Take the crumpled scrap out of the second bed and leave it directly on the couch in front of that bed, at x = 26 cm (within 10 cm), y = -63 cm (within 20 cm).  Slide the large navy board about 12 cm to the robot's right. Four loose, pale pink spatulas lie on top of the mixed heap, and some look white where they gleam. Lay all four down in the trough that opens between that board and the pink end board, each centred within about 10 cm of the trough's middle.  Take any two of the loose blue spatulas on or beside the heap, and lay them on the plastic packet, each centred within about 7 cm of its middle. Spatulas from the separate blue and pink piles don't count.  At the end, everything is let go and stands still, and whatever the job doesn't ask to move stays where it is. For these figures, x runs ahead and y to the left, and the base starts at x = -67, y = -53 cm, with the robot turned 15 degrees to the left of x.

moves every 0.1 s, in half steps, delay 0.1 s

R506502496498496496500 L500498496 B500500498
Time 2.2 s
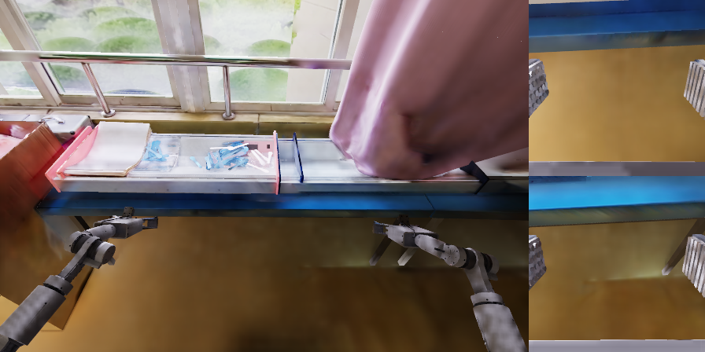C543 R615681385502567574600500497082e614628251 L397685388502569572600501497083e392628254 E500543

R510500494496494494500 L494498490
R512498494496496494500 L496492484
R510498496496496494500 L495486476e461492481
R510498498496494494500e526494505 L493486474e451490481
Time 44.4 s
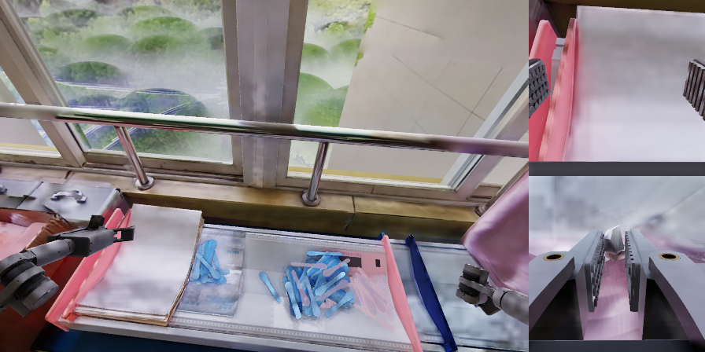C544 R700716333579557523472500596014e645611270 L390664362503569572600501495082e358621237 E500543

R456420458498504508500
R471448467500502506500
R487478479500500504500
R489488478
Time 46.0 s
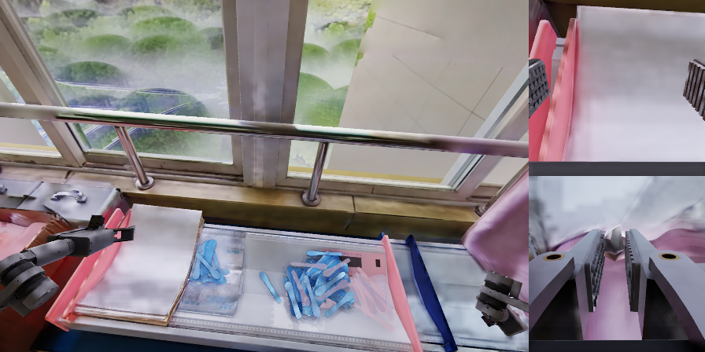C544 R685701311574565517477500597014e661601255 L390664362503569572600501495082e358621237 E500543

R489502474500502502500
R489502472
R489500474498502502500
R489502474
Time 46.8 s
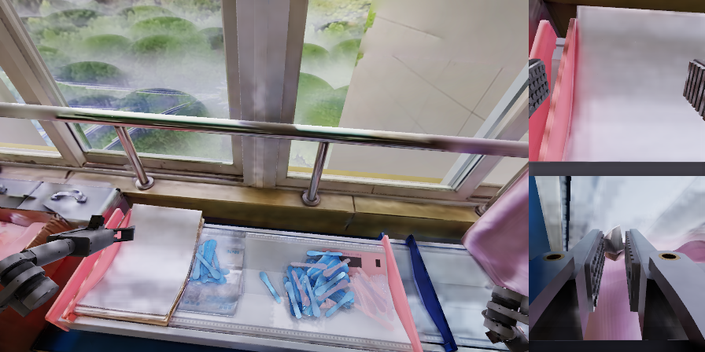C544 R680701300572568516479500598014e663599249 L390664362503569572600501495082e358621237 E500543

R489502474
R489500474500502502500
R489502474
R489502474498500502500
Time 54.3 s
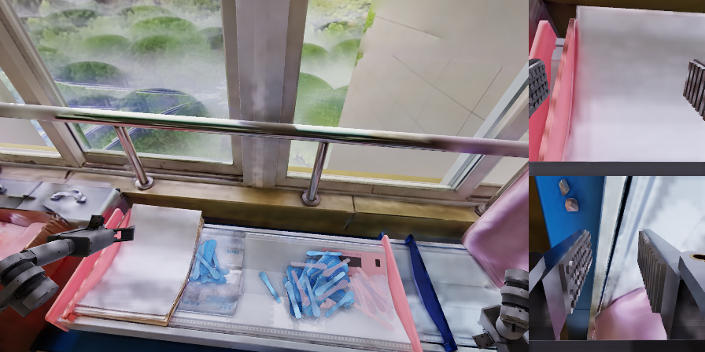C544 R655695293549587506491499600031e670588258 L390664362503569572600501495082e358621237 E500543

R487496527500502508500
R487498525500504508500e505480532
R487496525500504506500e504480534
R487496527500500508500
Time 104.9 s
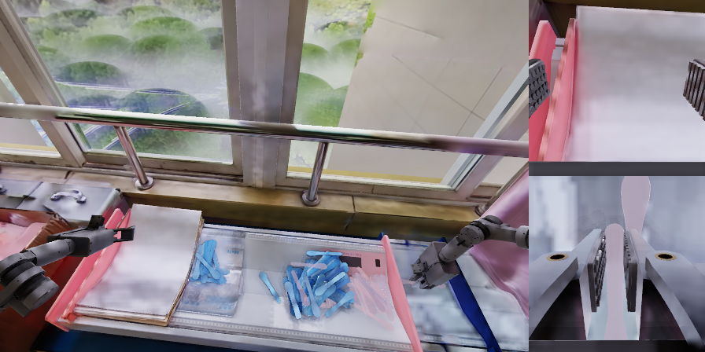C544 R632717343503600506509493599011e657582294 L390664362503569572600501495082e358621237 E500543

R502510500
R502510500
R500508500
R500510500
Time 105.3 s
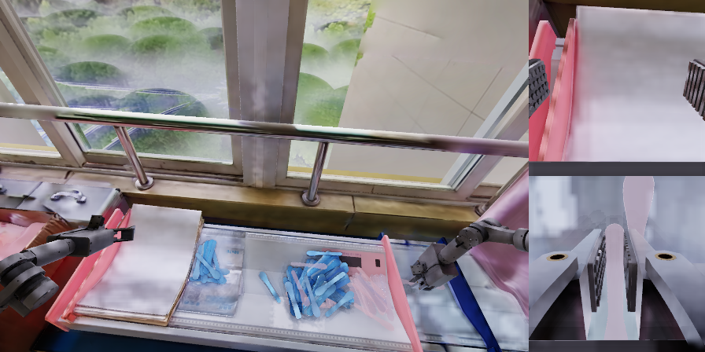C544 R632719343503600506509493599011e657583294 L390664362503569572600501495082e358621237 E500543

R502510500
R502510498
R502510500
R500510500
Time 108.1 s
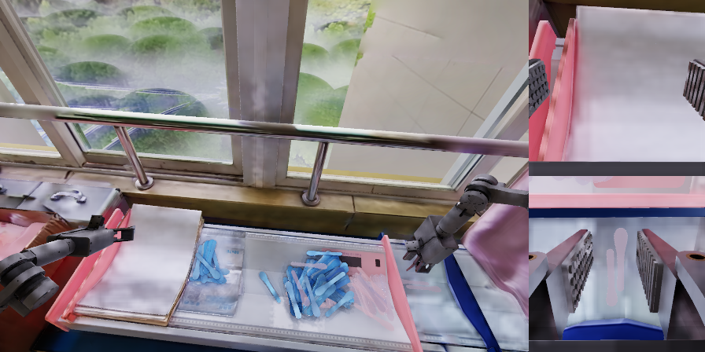C544 R614686345503600507509493599029e661566300 L390664362503569572600501495082e358621237 E500543

R474492503
R474492503
R472496503
R470498503
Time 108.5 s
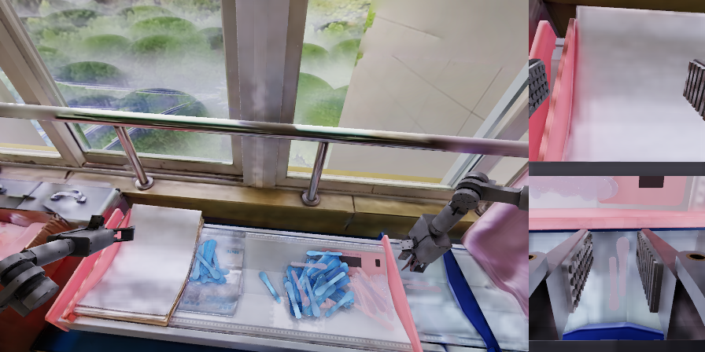C544 R610685344503600506509494599029e659567302 L390664362503569572600501495082e358621237 E500543

R470498503
R472500503
R472500503500500498500
R470500503
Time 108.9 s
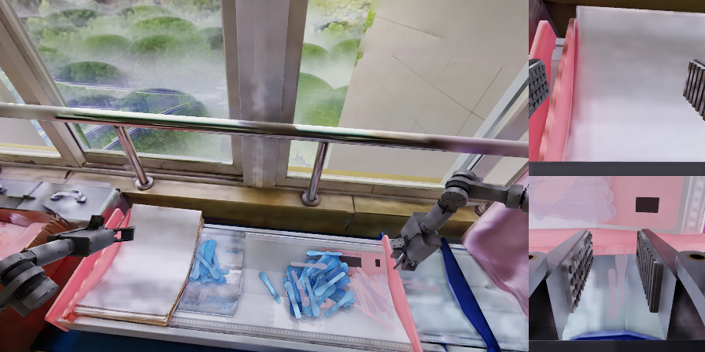C544 R603684345503600506510493599029e656569304 L390664362503569572600501495082e358621237 E500543

R468500503
R472500501
R472500501
R472502503498502500500
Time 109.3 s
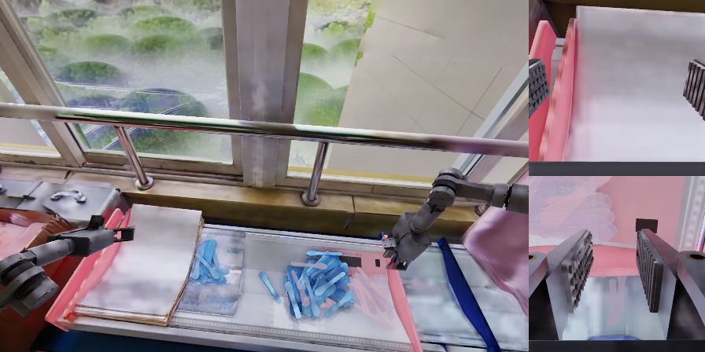C544 R597684346504600506509493599029e652572307 L390664362503569572600501495082e358621237 E500543

R470502503
R470500503
R470500503
R472500503
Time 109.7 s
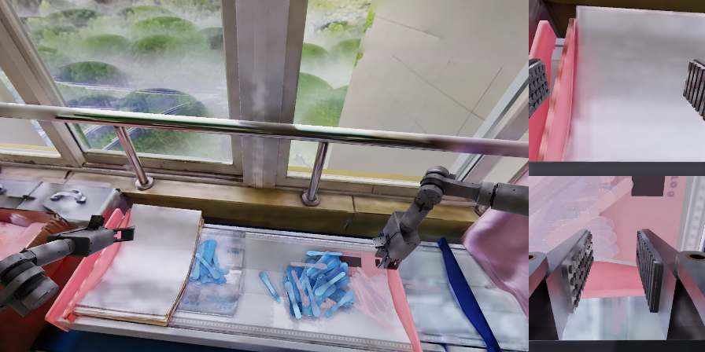C544 R591684346504600505510494599029e648574310 L390664362503569572600501495082e358621237 E500543

R472500501
R472502503
R470502503e478520507
R470500501
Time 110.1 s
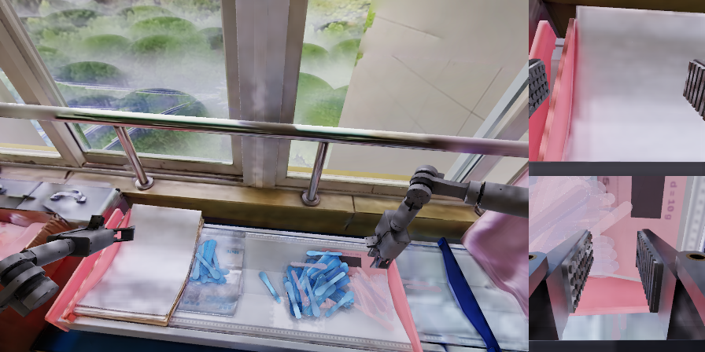C544 R585684347504600505510494599029e644577312 L390664362503569572600501495082e358621237 E500543

R470500501
R472500503
R472502503
R470502503
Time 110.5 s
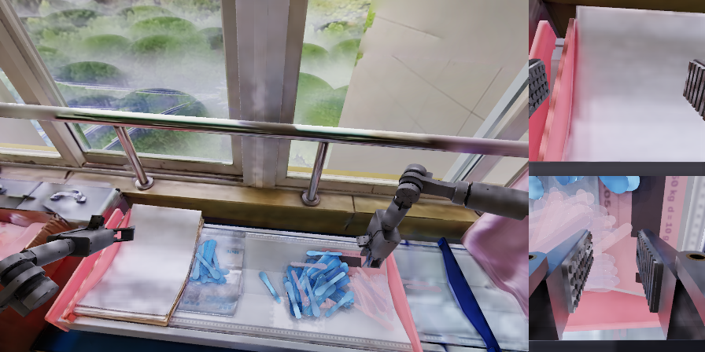C544 R579685347504600505510494599029e639580314 L390664362503569572600501495082e358621237 E500543

R470500501498500498500
R472500501
R470500503
R472500503
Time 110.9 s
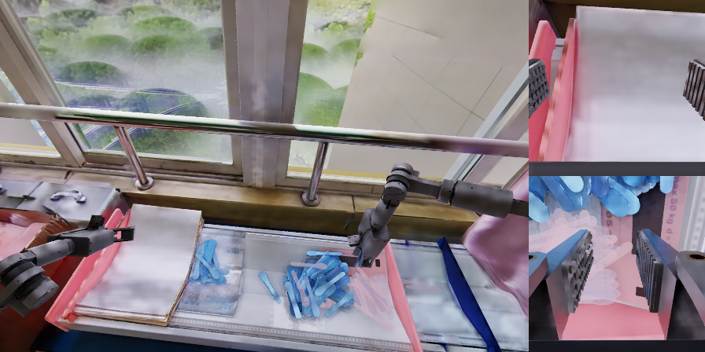C544 R573685347505600504510495599029e633582316 L390664362503569572600501495082e358621237 E500543

R472500503
R470502503
R470502501
R472500501
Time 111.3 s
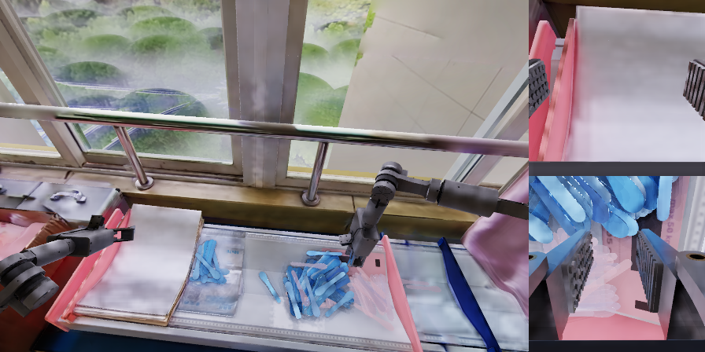C544 R567685348505600504510495599029e629583318 L390664362503569572600501495082e358621237 E500543

R472500503
R472500503
R470500501
R470500501e472516501
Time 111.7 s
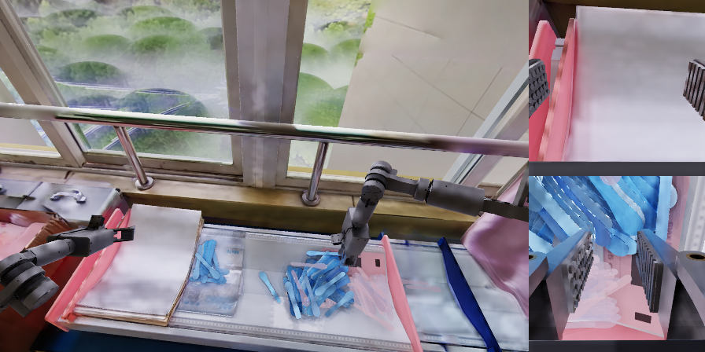C544 R561685348505600504510495599029e624585319 L390664362503569572600501495082e358621237 E500543

R472500501498500500500e472516501
R472502501
R470502503
R470500503
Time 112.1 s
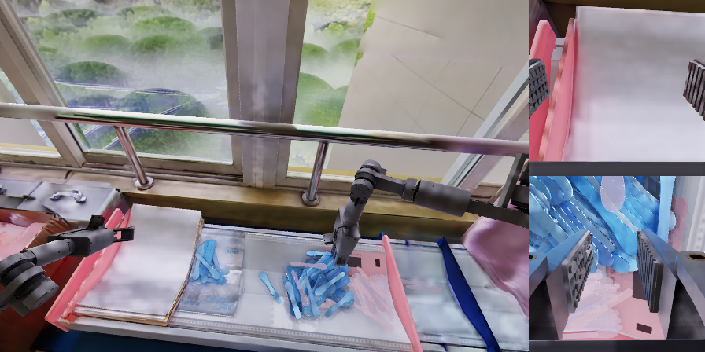C544 R555685349505600503510496599029e617587320 L390664362503569572600501495082e358621237 E500543

R472500501500500498500
R472500501
R470500503
R470500503
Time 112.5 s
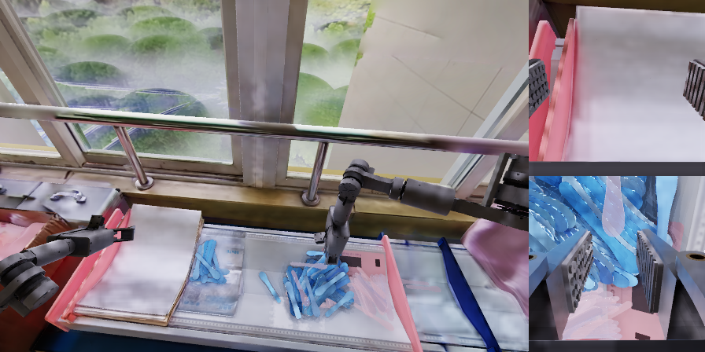C544 R550685349506600503510496599029e612588321 L390664362503569572600501495082e358621237 E500543

R470500501
R472500501
R472502501
R472502501
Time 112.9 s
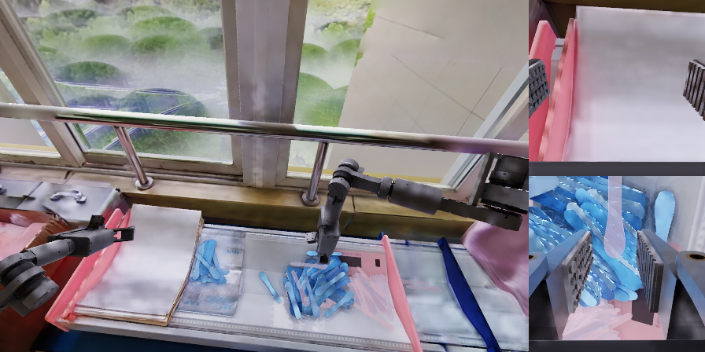C544 R544685350506600503510496599029e606588322 L390664362503569572600501495082e358621237 E500543

R472500503500502500500
R470500503
R470500501
R472500501
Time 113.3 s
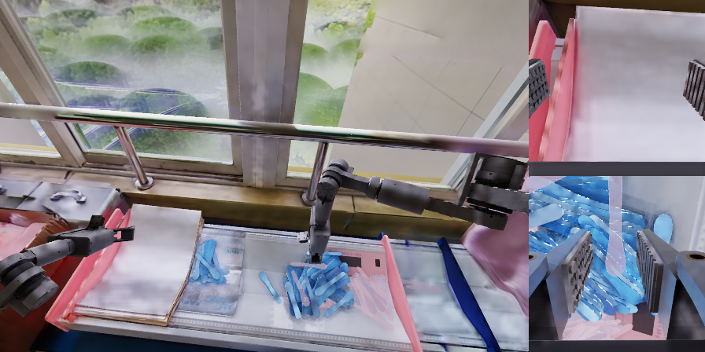C544 R538685350506600503511496599029e600589322 L390664362503569572600501495082e358621237 E500543

R474506503
R476512503498500500500
R478512501
R480510501
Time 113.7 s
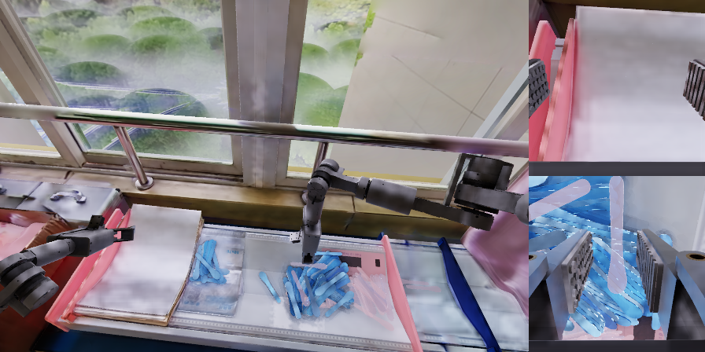C544 R532687351506600502511497599029e594590322 L390664362503569572600501495082e358621237 E500543

R482508501
R486508501
R490506500
R494508500
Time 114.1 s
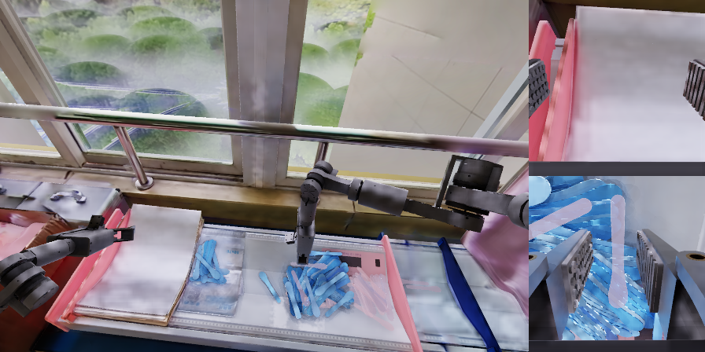C544 R530689351506600502511497599029e590590322 L390664362503569572600501495082e358621237 E500543

R498512500
R498512500
R498510500e490512492
R498510500
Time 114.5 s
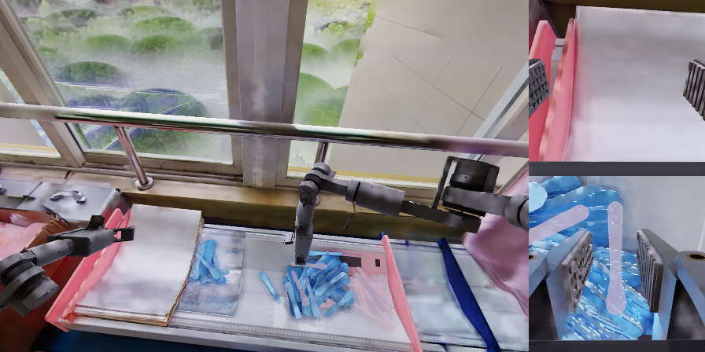C544 R529690352506600503511496599029e589591321 L390664362503569572600501495082e358621237 E500543

R498510500
R500510500
R500510500
R498510500
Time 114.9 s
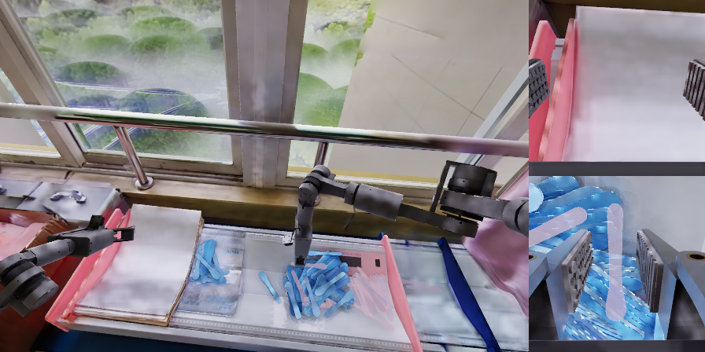C544 R529692352506600503511497599029e588592320 L390664362503569572600501495082e358621237 E500543

R498510500
R498510500
R500508500
R500508500
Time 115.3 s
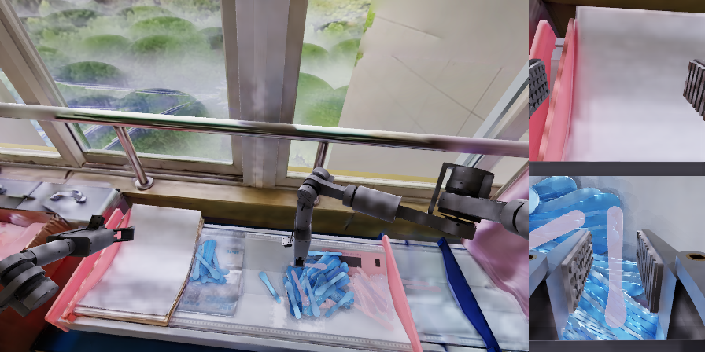C544 R528694352506600503511497599029e587593320 L390664362503569572600501495082e358621237 E500543

R498510500
R500506500
hold
hold
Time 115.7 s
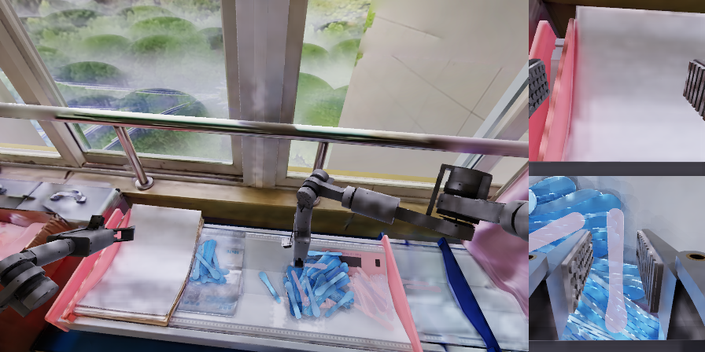C544 R528696352506600503511497599029e586593319 L390664362503569572600501495082e358621237 E500543

hold
R498504500498500498493
R498508500496500498493
R500510500496500500495
R500510502
R500510500498502500500
